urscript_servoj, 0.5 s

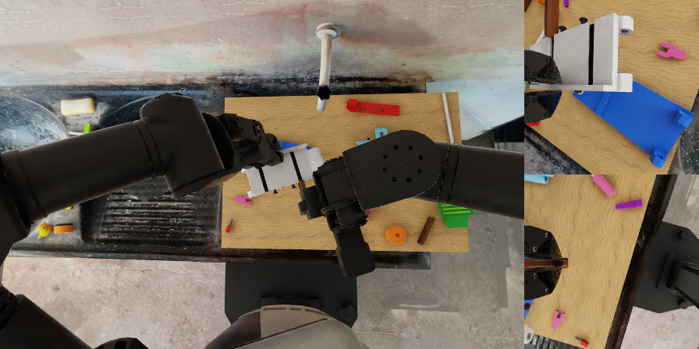R joints 57 -143 -60 -120 -4 -30 59, 294 -50 177, -8 13 -99, -28 95 15, 7. L joints 47 154 47 -109 -71 -38 11, 419 20 172, 8 -37 -93, 96 29 -4, 6. Camera 281 -5 890, 12 9 -99, 1 -100 -9
servoj([0.9996, -2.5038, -1.0477, -2.1005, -0.0659, -0.5292, 1.0278]) # right
rq_move(236) # right
servoj([0.8169, 2.6898, 0.8259, -1.8994, -1.2362, -0.6576, 0.1974]) # left
rq_move(238) # left

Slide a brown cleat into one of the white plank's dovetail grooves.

servoj([1.0007, -2.5053, -1.0506, -2.0855, -0.0658, -0.5367, 1.0286]) # right
rq_move(255) # right
servoj([0.8165, 2.6892, 0.8260, -1.8988, -1.2365, -0.6555, 0.2010]) # left
rq_move(255) # left
